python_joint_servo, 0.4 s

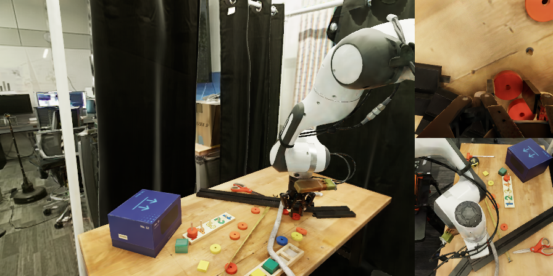R joints -12 33 -20 -120 23 151 -14, 482 -322 19, 0 1 -100, 58 81 1, 35. Camera 143 480 537, 70 -67 -24, -70 -71 -2
arm.servo_j([-0.216, 0.580, -0.356, -2.096, 0.397, 2.635, -0.241])
arm.gripper.move(0.035)

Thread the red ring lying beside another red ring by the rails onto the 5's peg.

arm.servo_j([-0.163, 0.476, -0.409, -2.133, 0.341, 2.572, -0.207])
arm.gripper.move(0.025)
